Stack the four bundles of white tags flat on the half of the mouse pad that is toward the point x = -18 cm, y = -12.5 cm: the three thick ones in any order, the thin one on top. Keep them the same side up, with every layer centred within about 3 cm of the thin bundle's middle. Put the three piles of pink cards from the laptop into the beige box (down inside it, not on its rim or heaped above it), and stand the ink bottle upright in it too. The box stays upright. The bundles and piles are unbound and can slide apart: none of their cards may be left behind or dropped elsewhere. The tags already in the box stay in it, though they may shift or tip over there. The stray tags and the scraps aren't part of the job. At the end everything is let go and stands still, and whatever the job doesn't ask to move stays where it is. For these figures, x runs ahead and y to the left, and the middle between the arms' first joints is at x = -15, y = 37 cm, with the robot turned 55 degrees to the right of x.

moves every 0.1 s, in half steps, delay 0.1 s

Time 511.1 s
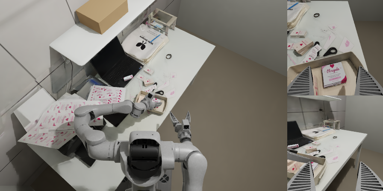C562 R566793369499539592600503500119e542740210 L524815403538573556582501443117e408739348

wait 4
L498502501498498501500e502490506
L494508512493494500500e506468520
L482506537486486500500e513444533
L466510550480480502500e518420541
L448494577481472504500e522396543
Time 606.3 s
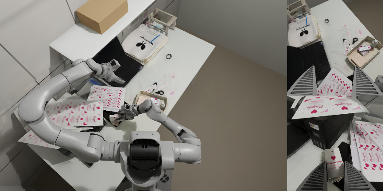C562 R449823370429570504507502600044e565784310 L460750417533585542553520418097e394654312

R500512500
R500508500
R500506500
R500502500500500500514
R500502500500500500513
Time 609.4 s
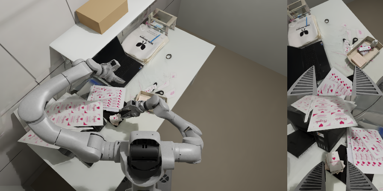C562 R460804369428569504507502600055e572780316 L460750417533585542553520418097e394654312

hold
hold
hold
hold
hold
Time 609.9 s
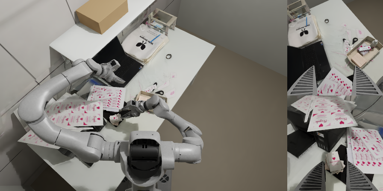C562 R460804369428569504507502600055e572780316 L460750417533585542553520418097e394654312

done
